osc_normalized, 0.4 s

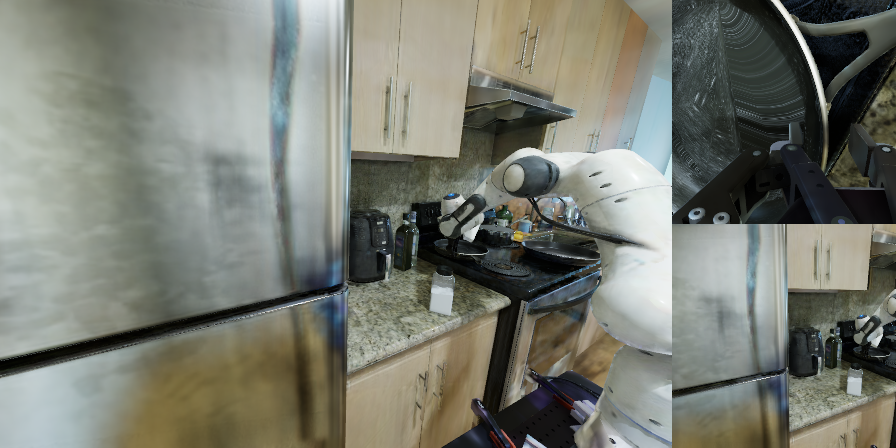R 685 -358 102, 16 -42 -89, -36 82 -45, 38. Camera -58 617 484, 91 -37 -21, -38 -93 0

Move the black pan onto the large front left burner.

[0.012, -0.023, -0.056, -0.001, -0.002, -0.004, 0.18]
